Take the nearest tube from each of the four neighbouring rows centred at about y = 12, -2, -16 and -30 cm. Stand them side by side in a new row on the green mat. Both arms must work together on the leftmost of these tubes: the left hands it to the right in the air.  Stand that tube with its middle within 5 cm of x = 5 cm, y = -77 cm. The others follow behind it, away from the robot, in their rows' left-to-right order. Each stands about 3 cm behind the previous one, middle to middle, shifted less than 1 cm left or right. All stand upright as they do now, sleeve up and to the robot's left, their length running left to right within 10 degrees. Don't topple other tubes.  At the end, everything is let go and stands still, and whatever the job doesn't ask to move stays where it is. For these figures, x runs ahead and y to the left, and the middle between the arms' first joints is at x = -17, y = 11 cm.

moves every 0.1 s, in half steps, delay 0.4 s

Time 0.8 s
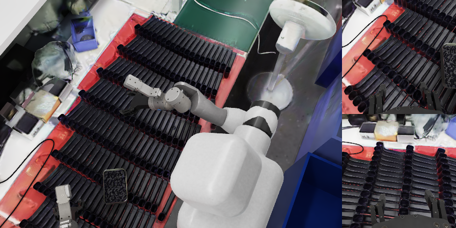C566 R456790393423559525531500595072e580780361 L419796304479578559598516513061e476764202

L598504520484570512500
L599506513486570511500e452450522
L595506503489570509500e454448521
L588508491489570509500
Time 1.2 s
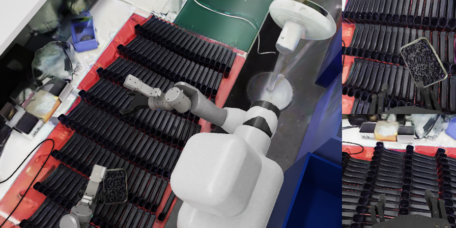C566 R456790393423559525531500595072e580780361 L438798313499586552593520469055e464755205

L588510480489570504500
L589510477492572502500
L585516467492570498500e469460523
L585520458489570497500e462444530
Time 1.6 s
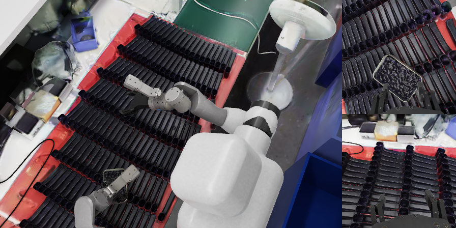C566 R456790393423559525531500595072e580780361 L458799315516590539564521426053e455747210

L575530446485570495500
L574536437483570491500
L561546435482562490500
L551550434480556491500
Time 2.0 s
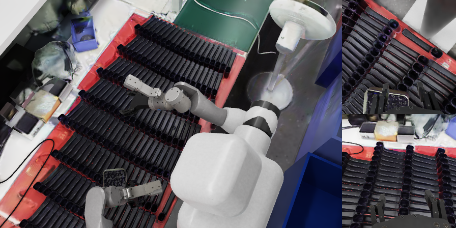C566 R456790393423559525531500595072e580780361 L477802309532592521518516403053e450742215

L531540451484540493500e482470555
L520528467488526496500e486474543
L503514486496512500500
L501504495
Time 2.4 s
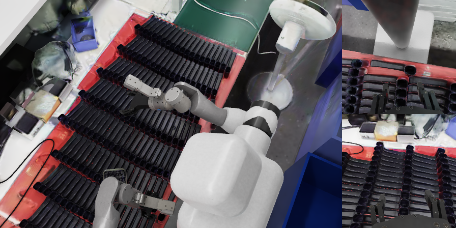C566 R456790393423559525531500595072e580780361 L491810296542590493472505404053e444734224

L500500500
L500500500
hold
hold
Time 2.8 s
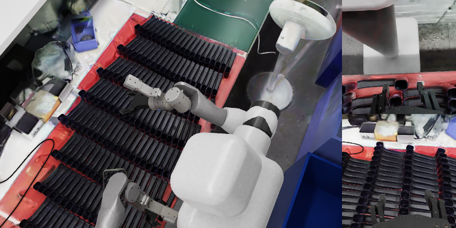C566 R456790393423559525531500595072e580780361 L495814291543588480457500410053e442731231

L498512504
L497524507498498501500
L499536505e497490525
L499542503e494486529
L495538499
L496536498
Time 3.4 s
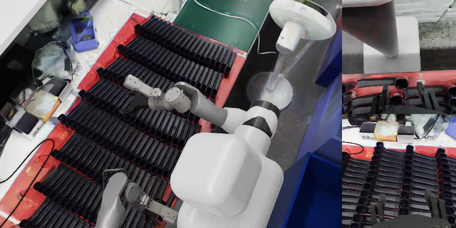C566 R456790393423559525531500595072e580780361 L495816291542589480457500410053e442731232

L502534499e497492523
L503534498e496486528
L496530498
L496526498
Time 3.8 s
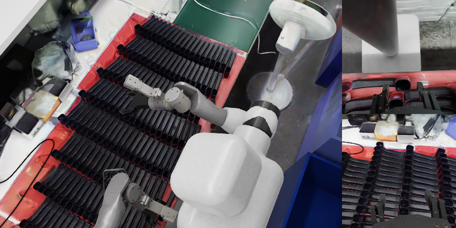C566 R456790393423559525531500595072e580780361 L494823292542589480458500409053e441730236

L499516498499500498460
L502506499499500498460e498492508
L500502500500498500460e498488508
L499500498500500500468
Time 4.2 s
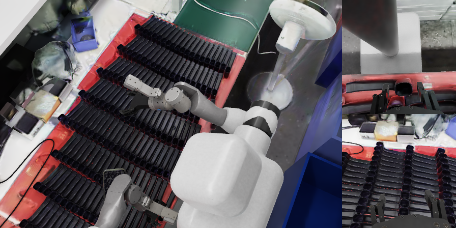C566 R456790393423559525531500595072e580780361 L494829292542589480458500409053e441729240

L499500498500500500468
L500500500500500500468
hold
hold
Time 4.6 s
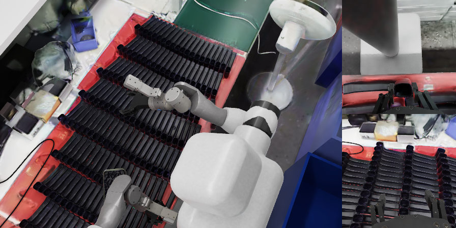C566 R456790393423559525531500595072e580780361 L495831292543588480458500409033e441729241

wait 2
R501500497503500501500 L500488500
R501502495 L500474500
R506506483508498502495 L500450500
R508506479513496506495e539486507 L499432503e492442498
R513512464516494507490e552480506 L493414511503492501490e494428490
R517514459520494506493 L481406516502486503490
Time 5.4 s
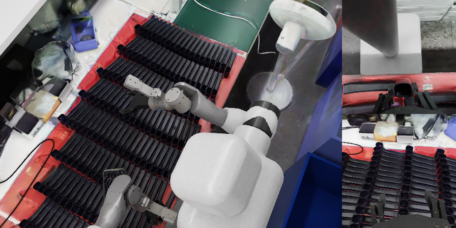C566 R456790393423558526531499595072e581779361 L495829292543588480458500409033e441727241

R522514447521494508488 L467408534503464501490
R527516444521492508491 L455412553506446499490
R531516439520490509491 L444444559506436499490e507466446
R534514440521490511495 L447470560507436496490e508484458
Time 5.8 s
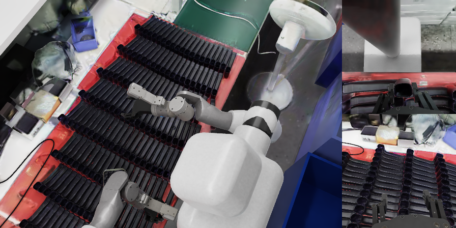C566 R457791389420551530529491595064e588777361 L494815293544588482462500407033e440718238

R536514436519490512500 L444490562508436493490
R538514435516488511500 L443494569510434494490
R541516440515488510500 L443498576514436492490
R540514446515488510500 L445496582516438492490
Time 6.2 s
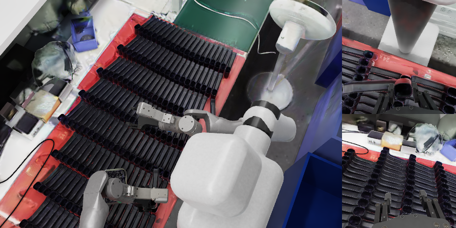C566 R462792379414539533526477594052e599771360 L486801303549587503501504400033e441710228

R535512453511490507500 L440498587517436494490
R528512462508492505500 L442496591519438493490e505554490
R520508474505494504500 L444494592520440495490e504562500
R513506483 L446492596520440495490
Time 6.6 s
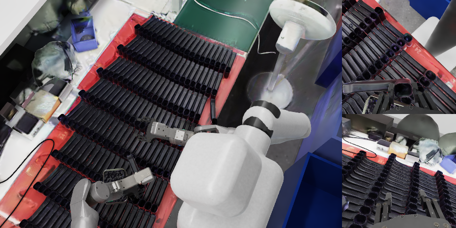C566 R469792368408525531522467592050e608765360 L474799319544583534547511412033e442714222

R507504491 L460488592517444494490
R504502495 L470486590517448494490
L491484582515460493490
L508482572514468492490
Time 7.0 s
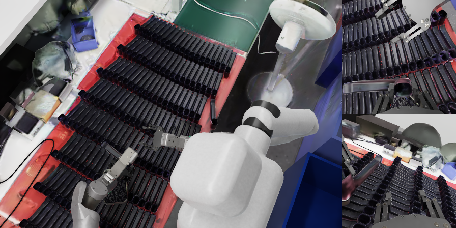C566 R473794361406520528519463591050e612761360 L461798338524575562581519445033e443723222

L516484553509478492490e512554535
L521490534506488494490e512544523
L510494517504494495490
L506498506
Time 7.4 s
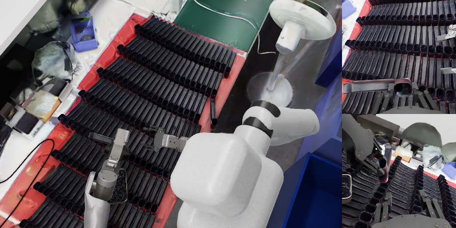C566 R474794361406520527519463591050e613760360 L455795356502567575596520479033e443733229

hold
hold
hold
hold
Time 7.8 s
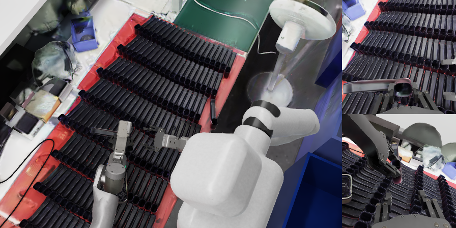C566 R474794361406520527519463591050e613760360 L457793362498564577598518488033e445740233

R489502497
R480504494
R458510492
R441514496
R436512506
R438508514
R450508514
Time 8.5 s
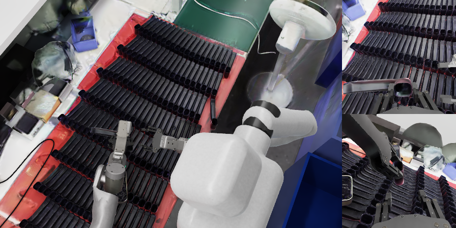C566 R471795360406520527519463591050e610763360 L457793362498564577598517488033e445740233

R461506512
R470506509
R474504507
R479504503
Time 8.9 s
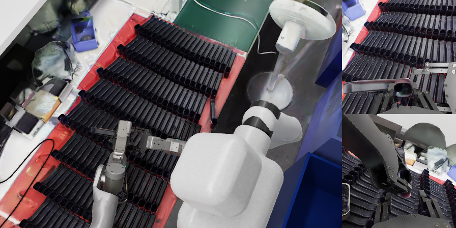C566 R460797361406520527518463591050e601771358 L457793362498564577598517488033e445740233

R483502503
R492502502498500501460
R496502500498500501460
R498502501497500499462
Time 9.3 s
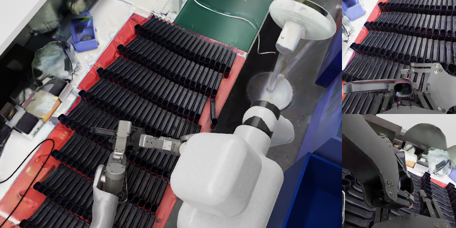C566 R454798363406520527519463591050e596774358 L457793362498564577598517488033e445740233

R499500498497500499478
R499500498500500500478
R499500498500500500478
hold
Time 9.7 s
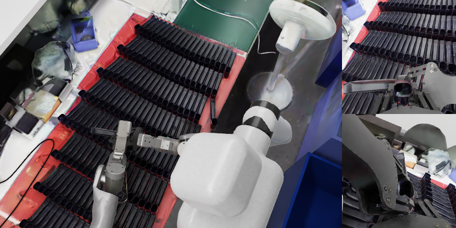C566 R453799363406519528519463591023e595775358 L457794362498564577598517488033e445740233

hold
hold
hold
L501498502500500500514
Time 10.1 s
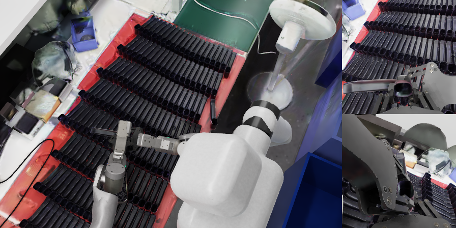C566 R453799363406520528519463591023e595775358 L457794362498564577598517488033e445740233

L501498502500500500510
L500500500500500500508
L501504497
L501504497
L501504497
L501494486
L501482474
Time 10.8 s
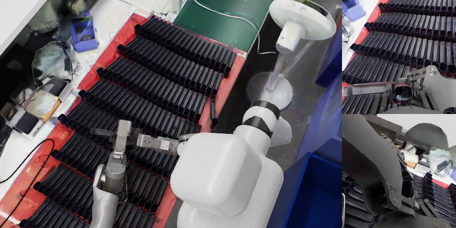C566 R453799362406520527519464591023e595775357 L457793362498563577598517488042e445740233

R509502515497506499490 L488464449499502503500
R518506529495512499490 L478454429499504503500
R539512561487528498490 L447460408496508505500
R556518585482540497490 L425470395493514509500
R572522601481546495490 L408480390490514511500e529454405
R580520610481550495490 L408486390487514510500e535464418
